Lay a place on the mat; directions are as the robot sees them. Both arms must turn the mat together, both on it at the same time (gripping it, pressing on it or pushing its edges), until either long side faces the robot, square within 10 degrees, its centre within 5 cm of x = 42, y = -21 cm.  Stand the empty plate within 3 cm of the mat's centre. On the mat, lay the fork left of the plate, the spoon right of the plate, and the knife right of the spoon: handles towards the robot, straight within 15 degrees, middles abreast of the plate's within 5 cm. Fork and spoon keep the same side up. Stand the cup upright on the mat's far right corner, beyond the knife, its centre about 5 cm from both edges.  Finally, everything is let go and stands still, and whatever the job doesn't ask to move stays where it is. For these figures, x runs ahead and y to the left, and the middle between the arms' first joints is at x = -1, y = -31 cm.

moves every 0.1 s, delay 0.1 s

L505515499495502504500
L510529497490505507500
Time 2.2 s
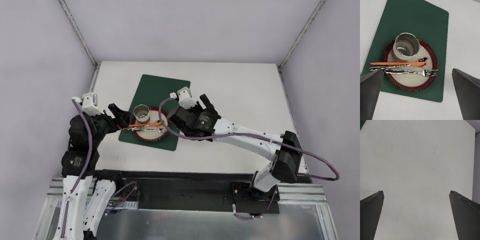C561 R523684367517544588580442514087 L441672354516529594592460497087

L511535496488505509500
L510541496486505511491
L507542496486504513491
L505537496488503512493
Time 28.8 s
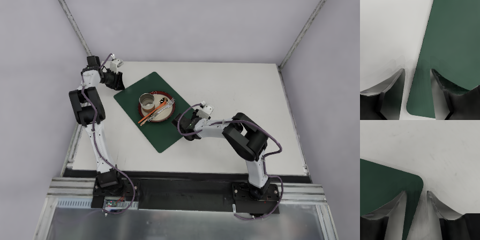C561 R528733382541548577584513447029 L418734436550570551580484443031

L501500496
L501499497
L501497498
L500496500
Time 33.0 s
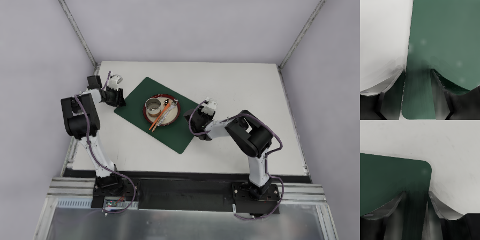C561 R534737392532545584590512459029 L421738411543571556588481456032

R497501494 L502502501
R496500494 L502502501
R496501495 L501502501
R497501496 L501502501
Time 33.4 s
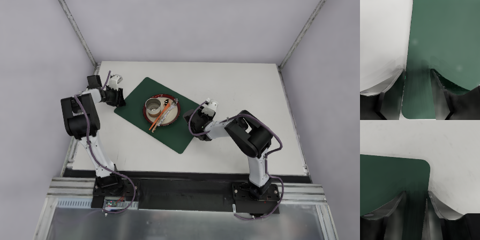C561 R534737391533544583590513458029 L421738411543571556588481456032

R496501497 L502502501
R496501497 L501502501
R496502496496493501500 L502509498498499500500
R496503496494488503500 L503515494497497501500
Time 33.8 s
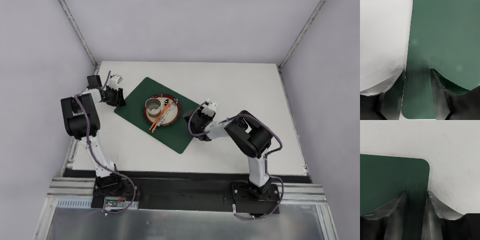C561 R534737390534544583590513457029 L421738411543571556588481456032

R496503497494488503500 L503515493497497501500
R497503498495490502500 L503515493497497501500
R494503501497493503500 L505514491495498500500
R493502502498494504500 L508514489494498499500
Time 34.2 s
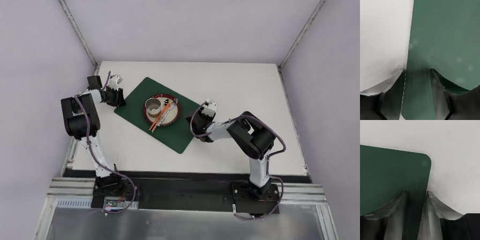C561 R533737389528547584592511463029 L421739412543570557588481456031

R491502503498494506500 L510514486492499498500
R488502504499494507500 L513515483491499497500
R487502506499493509500 L514517477489499496500
R486501509499492510500 L516520470487498495500
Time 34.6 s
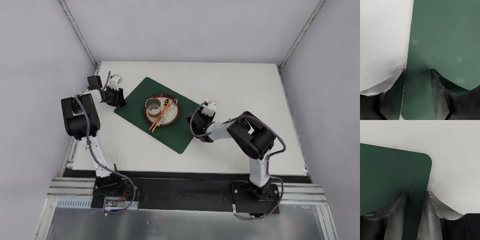C561 R533737389527547584593510465029 L421739412543570557588481457031

R487501513499490510500 L517521465486497494500
R488501516499489509500 L518522461485496494500
R488501520499488510500 L519522458484495494500
R488501521500487509500 L519522457484494493500
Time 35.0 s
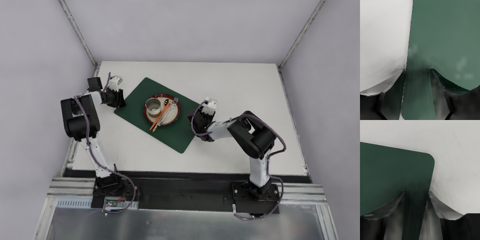C561 R533737392523548585594511468030 L421739410541569559589483458031

R488502523500486509500 L519522456484494493500
R487502524500485508500 L519522456484493493500
R486502525501485508500 L519522456485493493500
R485502525501484507500 L519521456485493493500
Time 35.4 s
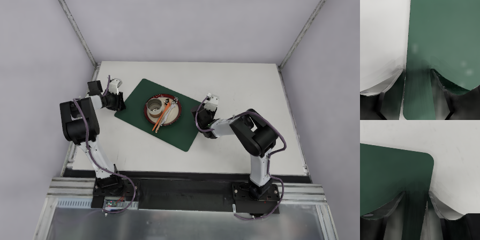C561 R534737397517549585596512474030 L421739405538570561591483463032

R483502525501484507500 L520522457485493493500
R500500500500500500500 L500500500500500500500
R500500500 L500500500500500500500
R498500496 L501500502
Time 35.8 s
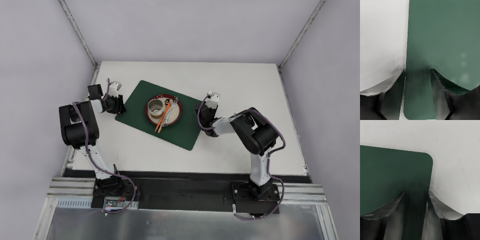C561 R535737398516549586596511475030 L422738402536570562592481466032

R499501497 L501503500
R500501498 L501504500
R499501498 L500504500
R500501498 L500503500
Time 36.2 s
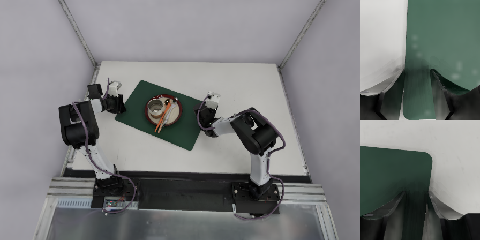C561 R535737398517549586596512474030 L422738401537570561592481466032

R499503497499496501500 L501511496497497501500
R499504496499493502500 L501518492494495502500
R499504496499493502500 L501518492495495502500
R500504496499494501500 L501517491495495502500
R498504498498494501500 L503517488494496500500
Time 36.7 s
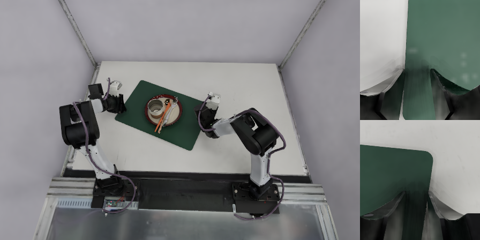C561 R535737397515548587596513476030 L422738402536570562593483467031

R496504499498494502500 L506517486492497499500
R493504499498494503500 L509517484491498498500
R491504499498493504500 L512517482490499496500
R490503504498492505500 L514520474488498495500
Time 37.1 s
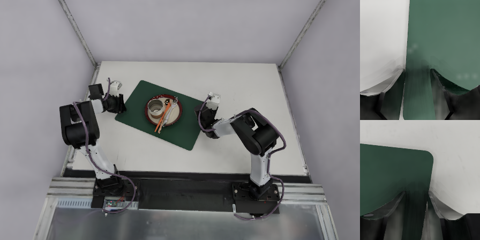C561 R535737397515548587596513476030 L422738402535570563593482467031

R489503509498490506500 L516523466486498494500
R488503514499488506500 L518524461485497494500
R485503517499486507500 L519525457484496493500
R485503522499485507500 L520525454483495493500
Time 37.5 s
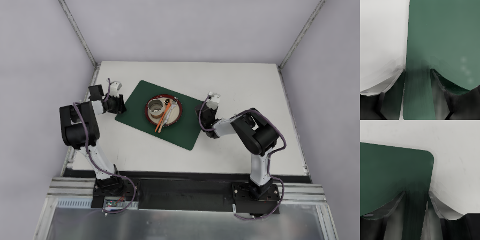C561 R535737399512548587597513480030 L422738401534569564593484468031

R485503524499485506500 L521524453483494493500
R484503527500484506500 L521525453483493492500
R484503526500484505500 L522525453483493492500
R483504526500483505500 L523524454483493492500
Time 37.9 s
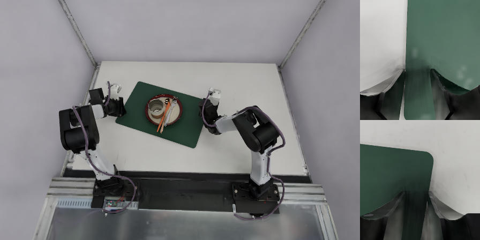C561 R535737404505549587598514486030 L422738397530569566595484473031

R483504525500483505500 L523524454483493493500
R482504525500483505500 L524524454484493492500
R482504524499483505500 L525524454484494492500
R482504524499483504500 L525524455485494492500
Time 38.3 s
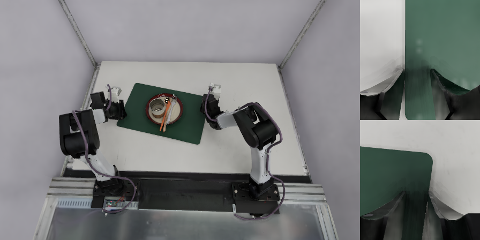C561 R535737411498549587599515494030 L424738392526569568596484479032

R482505522499483504500 L525524456485493492500
R500500500500500500500 L500500500500500500500
R500500500 L500500500500500500500
R500501492
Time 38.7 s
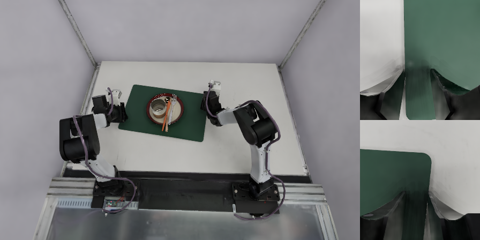C561 R536737414498549587599515494030 L425738390524569568597484482032

R501501494 L501502500
R501501495 L501502499
R501501495
R501501495
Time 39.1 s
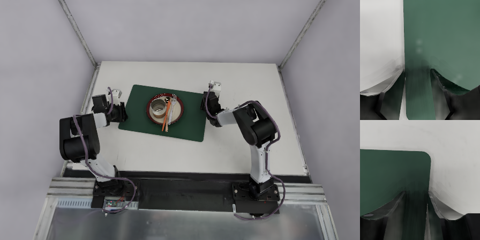C561 R536737413499549587599515493030 L425738390524569568597484482032

R501501496
R501501497
R501501497
R502501498
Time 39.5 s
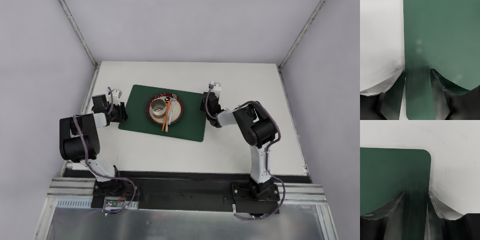C561 R535737413498549587599515493030 L425738390524569568597484482032

R502501499
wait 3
R501503499499495498500 L501508495496497499500
R501505497499491498500 L501514491492493499500
R500505497499491498500 L501514491492494499500
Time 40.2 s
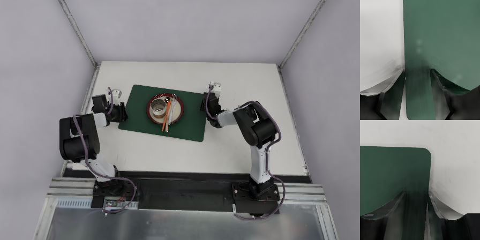C561 R535737412497549587599515495030 L425738390524569568597484482032

R498505498499492498500 L502514491492494499500
R495504499499494500500 L504514491492496499500
R493505499498494501500 L507514490492497498500
R491505499498494502500 L510514488491498497500
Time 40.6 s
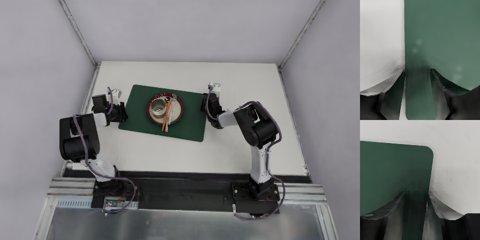C561 R535737411495548587599514499030 L425738390524569568597483484032

R489505499498493503500 L513515486490498496500
R486504505498491504500 L516517477489498495500
R485504511498490504500 L518520468487498494500
R482504516498487505500 L521521463486497493500
R479504520498486505500 L524522459485497493500
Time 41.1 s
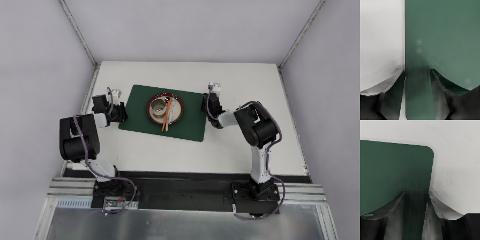C561 R535737412493549587599514501030 L425738390523568570597483485032

R478504524499485505500 L525521458485495493500
R478504525499485504500 L525521458485494493500
R477504525499483504500 L526520458485493493500
R476505525499483504500 L526520459485493493500
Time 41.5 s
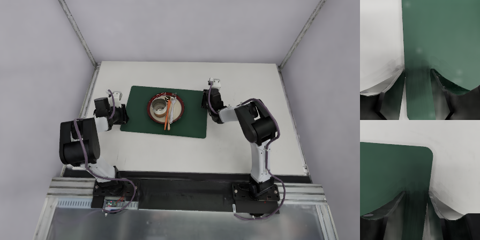C561 R535737418489549586599514505030 L427738386520568571598483488032

R500500500500500500500 L500500500500500500500
R500500500 L500500500500500500500
R502500486
R501500488 L502501499
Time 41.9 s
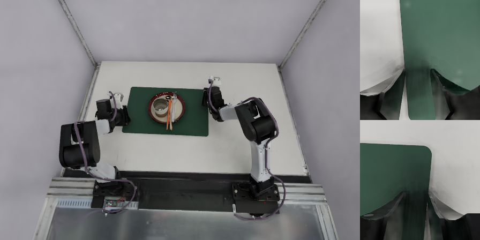C561 R535737418487549586599514506030 L429738385520568571598482489032

R501500494
hold
L500502499
hold
R505491500 L497497499
R509481499 L495493499
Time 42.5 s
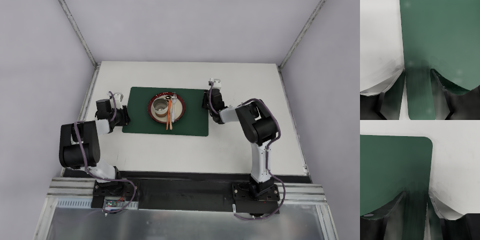C561 R535737416487550586599514506029 L429738385520568571598482489032

R507466498 L494488499
R504452501 L493484500
R499439507505501501500 L493480500
R483428507508497502508 L495469501
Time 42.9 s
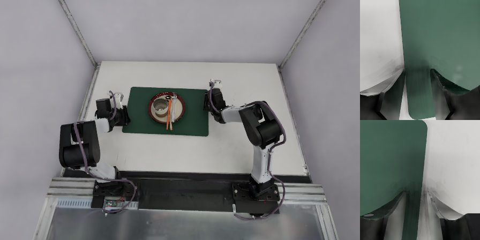C561 R538737409490561579599510505029 L429738384522571567598481489032

R480429515513497504508 L494469504504499501500
R478433522516497505506 L492471508505498502500
R471431519516495505500 L492467508505498503500
R464433514514493503510 L494469505504499503500
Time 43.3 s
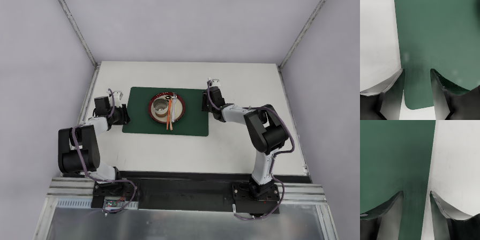C561 R535733405488565576599509508037 L430734383523571566597480488032

R466432517516494504510 L493470506505499504500
R472432523518496506507 L493474507506499504500
R473435521518496505500 L494476505506500504500
R467436517516494504500 L496475503506501505500
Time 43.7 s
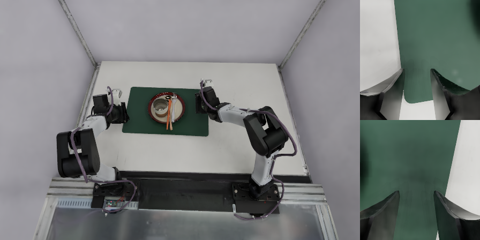C561 R527730401484567573599507515047 L430730383523572566597480488032

R469436519517495505500 L495474505507501505500
R473436524518496506500 L494474508507500504500
R482439528519499507500 L494478509507500504500
R476438524518497506510 L497478507507502504500
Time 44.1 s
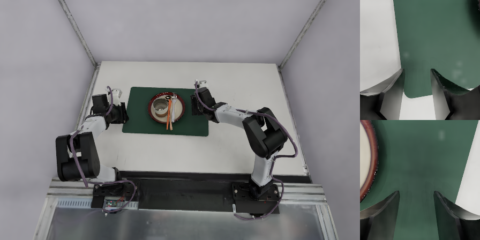C561 R522729397481569570598506521047 L429728382523571566597481486032

R476437525518497507510 L497480506507502504500
R478437527519498507508 L497480507507502504500
R469435522518496507500 L499477506507503505500
R474437524518497507500 L499478506507502505500
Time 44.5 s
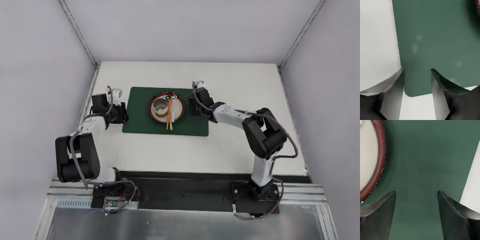C561 R519728395480570568597505524056 L430727381524571566597482484032

R475437526519498507500 L498478506507502504500
R469436521518496507500 L498475506508503505500
R473438522518497507500 L497477507508502505500
R462434517517494507510 L500475505508504506495
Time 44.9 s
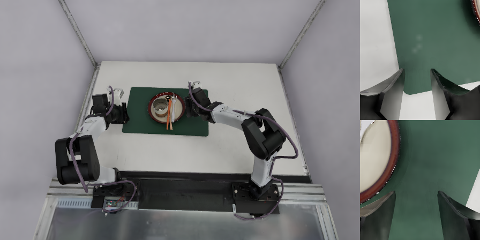C561 R514726393478571567596504528056 L431726380525571565597484481032

R468436520517496507510 L499476506508503505495
R463436516516494507507 L501476504508504506500
R458437512515493506500 L502475503508505506500
R463441514515494506500 L501476504508504505500
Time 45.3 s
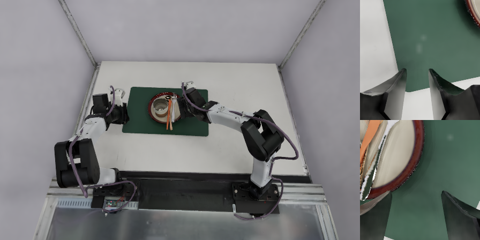C561 R507722389474572565594503535066 L433724379526571566596486476027

R457441510515493506510 L502475503508505506500
R456445508513492505510 L502475502508505506500
R454447506512492504508 L503475501508506507500
R457451510512493505500 L502476502508505506500
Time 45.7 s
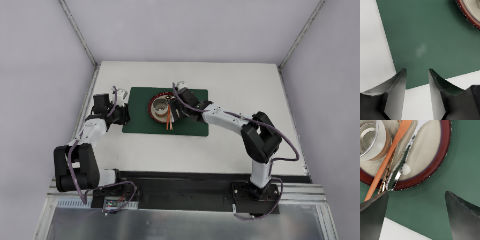C561 R497716385468572562590502544076 L435722378528570565595490470027

R462457510511494505510 L500477503508505506500
R468462512510495504510 L500478503507504505500
R469461513511496505507 L500479504507504505500
R468459514511496506500 L500478505508503504500
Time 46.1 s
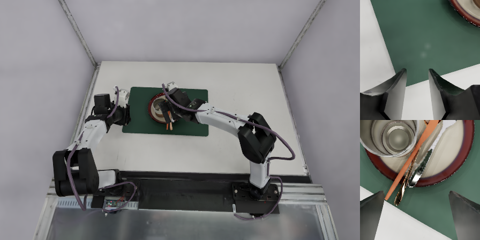C561 R490714381467574559587500549086 L436720376530570565593492465027

R470459514512496507500 L499478506508502504500
R472460517512497508500 L499479506508502503500
R474461518512498508500 L499480505507502503500
R474461519512498508500 L499480506507501503500
